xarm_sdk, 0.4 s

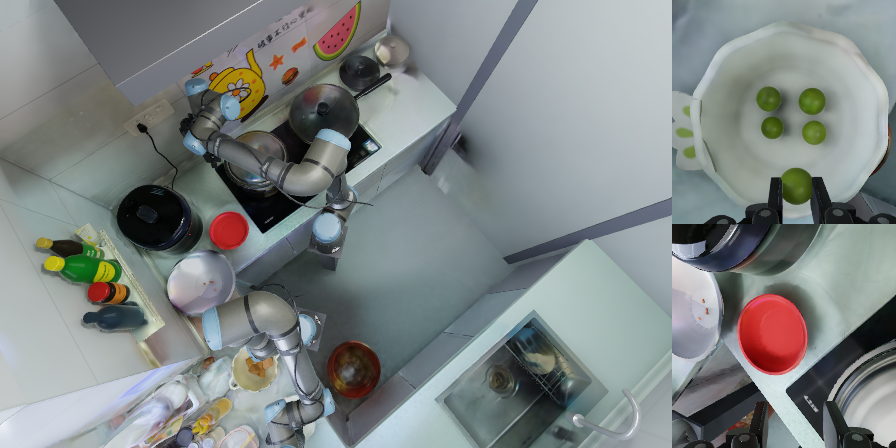R 483 -332 349, -6 47 -88, 11 -87 -47, 40. L -84 572 112, 0 0 -100, -22 -97 0, 21. Camera -124 130 1582, 6 -26 -96, -97 -24 0
right.set_servo_cartesian([483.1, -332.3, 349.2, -151.7, 0.1, 7.3])
right.set_gripper_position(385)
left.set_servo_cartesian([-84.0, 572.0, 111.9, -179.9, 0.0, -12.9])
left.set_gripper_position(205)

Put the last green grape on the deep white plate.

right.set_servo_cartesian([483.1, -332.3, 349.4, -151.7, 0.2, 7.3])
right.set_gripper_position(391)
left.set_servo_cartesian([-84.7, 575.1, 101.8, -179.9, 0.0, -9.2])
left.set_gripper_position(209)
